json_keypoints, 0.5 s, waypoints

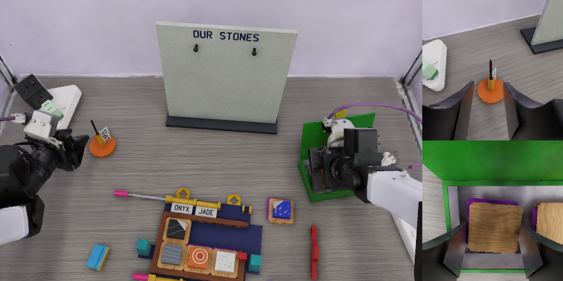R 419 -283 26, 60 11 -79, 17 -99 0, 62. L 468 299 140, 93 -34 -11, -35 -94 -1, 35. Camera -11 2 861, 54 -1 -84, -1 -100 1
{"right": {"points": [346.5, -296.0, 120.6, 411.7, -242.5, 25.8, 425.8, -323.8, 25.5]}, "left": {"points": [356.2, 340.2, 152.8, 458.4, 272.8, 139.5, 477.7, 324.8, 140.0]}}

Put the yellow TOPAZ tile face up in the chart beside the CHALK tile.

{"right": {"points": [350.2, -297.0, 124.8, 421.4, -262.7, 32.1, 428.6, -304.3, 31.9]}, "left": {"points": [356.2, 340.3, 152.7, 458.3, 272.7, 139.5, 477.8, 325.0, 139.9]}}
